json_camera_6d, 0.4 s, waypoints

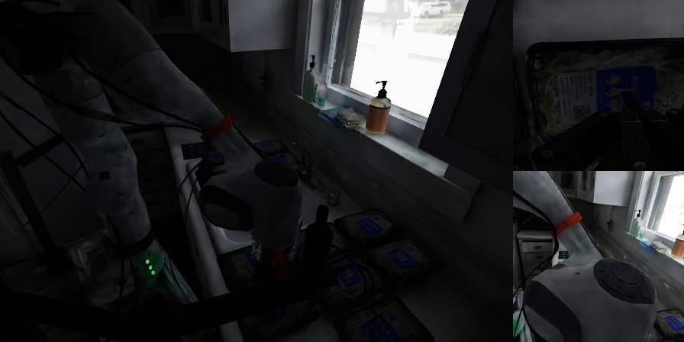R 34 290 620, 1 84 54, -93 20 -31, 0. Camera 673, 0 -85 -53
{"arm": {"position": [0.034, 0.290, 0.620], "rotation": [0.368, 0.499, -0.785, -0.930, 0.205, -0.305], "gripper": 0.000}}

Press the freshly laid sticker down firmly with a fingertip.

{"arm": {"position": [0.034, 0.299, 0.622], "rotation": [0.367, 0.496, -0.787, -0.930, 0.188, -0.316], "gripper": 0.000}}
